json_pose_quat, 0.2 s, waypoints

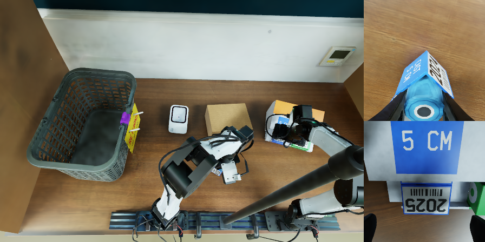R 344 -285 96, 39 -11 -92, -27 -96 0, 89. L 213 11 74, 1 -1 -100, -27 96 -1, 35. Camera -119 211 940, 54 -3 -84, 0 -100 4
{"right": {"position": [0.344, -0.285, 0.096], "rotation": [0.027, 0.970, -0.133, 0.203], "gripper": 0.089}, "left": {"position": [0.213, 0.011, 0.074], "rotation": [0.002, -0.138, 0.990, -0.005], "gripper": 0.035}}

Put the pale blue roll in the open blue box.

{"right": {"position": [0.344, -0.285, 0.097], "rotation": [0.028, 0.969, -0.133, 0.205]}, "left": {"gripper": 0.049}}
